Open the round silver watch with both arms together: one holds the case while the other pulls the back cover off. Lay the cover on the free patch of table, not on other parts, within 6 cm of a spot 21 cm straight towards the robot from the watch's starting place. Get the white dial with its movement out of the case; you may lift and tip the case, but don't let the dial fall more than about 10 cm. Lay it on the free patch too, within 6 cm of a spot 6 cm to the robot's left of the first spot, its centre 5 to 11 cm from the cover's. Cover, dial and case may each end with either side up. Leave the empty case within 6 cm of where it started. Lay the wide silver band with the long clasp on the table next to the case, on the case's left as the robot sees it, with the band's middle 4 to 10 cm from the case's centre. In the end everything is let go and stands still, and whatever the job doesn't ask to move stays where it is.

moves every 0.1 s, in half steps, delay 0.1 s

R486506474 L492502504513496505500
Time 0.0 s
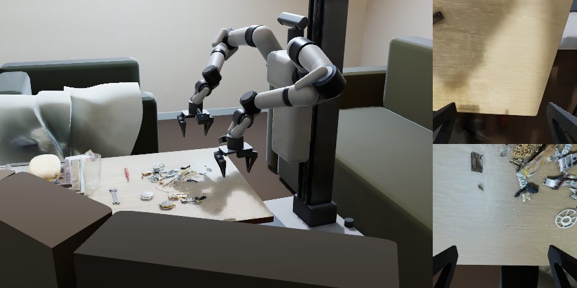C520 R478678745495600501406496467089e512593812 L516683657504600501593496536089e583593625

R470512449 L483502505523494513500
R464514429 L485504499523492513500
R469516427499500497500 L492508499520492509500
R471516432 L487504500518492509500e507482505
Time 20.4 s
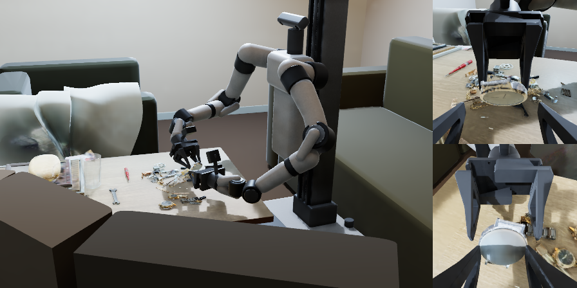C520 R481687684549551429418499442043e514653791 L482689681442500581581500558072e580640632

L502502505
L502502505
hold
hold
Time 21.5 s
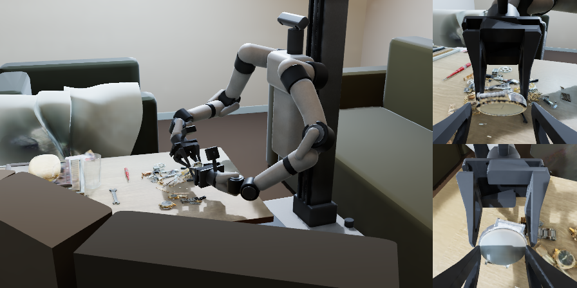C520 R481687684549550429418499442043e514653791 L481687683443499582582500557059e579639631

L502504494
L502504494
L501504496
L501502496
L501502496
L501502496
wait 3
L500500500500500500467
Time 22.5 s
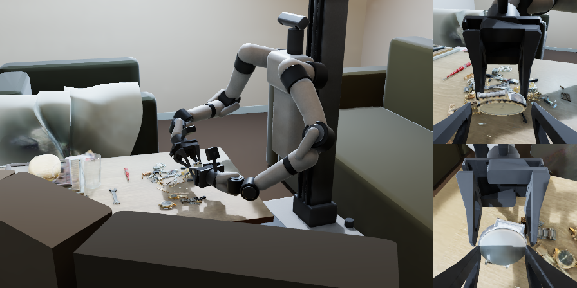C520 R481687684549550429418499442043e514653791 L481687683442500582582500558059e579639631

L500500500500500500467
L500500500500500500480
L500500500500500500480
L500500500500500500480
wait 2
R497498501
R496496505
R493494508
R491492512
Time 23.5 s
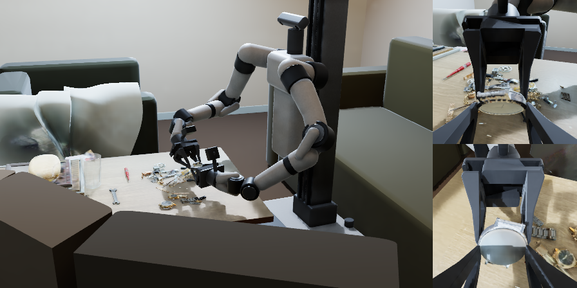C520 R481687685550550429418499443043e514652791 L481687683443500582582500557047e579639631

R488490515
R485490518
R486492516 L501504496
R486492514 L501504496
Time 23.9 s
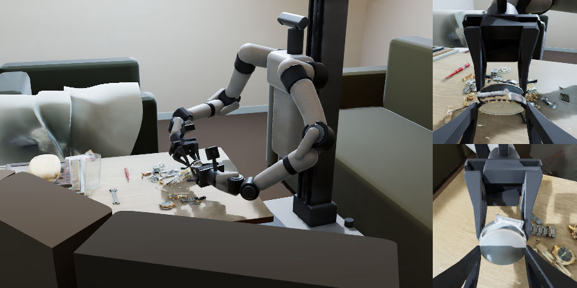C520 R478686688548550428417500444043e514652792 L481687683443500582582500557047e579639631

R498490506 L497496501
R500490506 L499496504
R497490508 L499498504
R495488507
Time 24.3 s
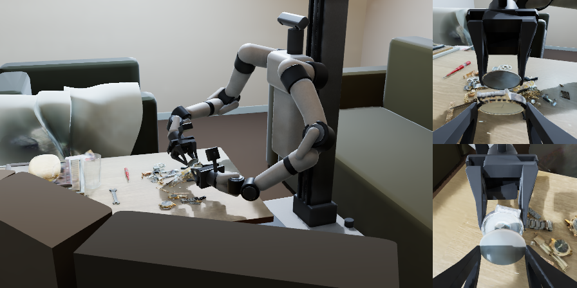C520 R477685689549550429417500444043e513651793 L481688683443500582582500557047e580639631

R498488506
R499490504
R502492501
R503492499
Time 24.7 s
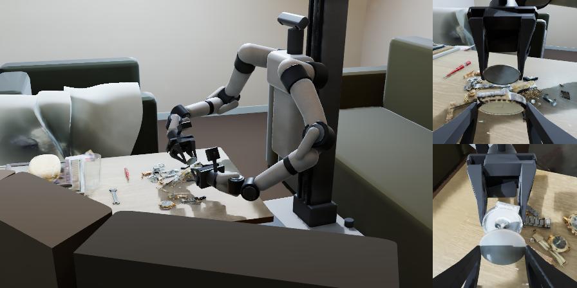C520 R477684690549550429417500444043e513651794 L481688683443500582582500557047e580639631

R503492499
R503492499
R503492499
R501494498
hold
